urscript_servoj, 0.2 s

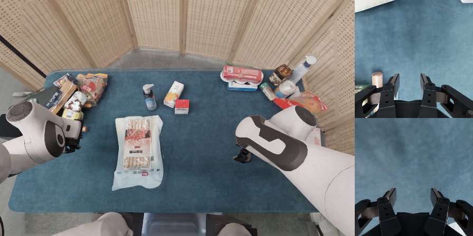R joints 9 -7 -15 -158 22 141 38, 348 -246 103, -12 28 -95, -94 27 19, 58. L joints 24 -3 6 -159 1 156 70, 337 437 90, 0 1 -100, -100 -5 0, 36. Camera 162 -15 888, 37 4 -93, 8 -100 -1
servoj([0.1499, -0.1198, -0.2617, -2.7644, 0.3803, 2.4608, 0.6659]) # right
rq_move(82) # right
servoj([0.4138, -0.0568, 0.0971, -2.7780, 0.0214, 2.7220, 1.2189]) # left
rq_move(147) # left

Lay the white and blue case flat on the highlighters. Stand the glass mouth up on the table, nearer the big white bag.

servoj([0.1044, -0.1036, -0.3133, -2.7406, 0.3158, 2.4300, 0.5183]) # right
rq_move(71) # right
servoj([0.4394, -0.0306, 0.1332, -2.7480, 0.0172, 2.7189, 1.3110]) # left
rq_move(128) # left
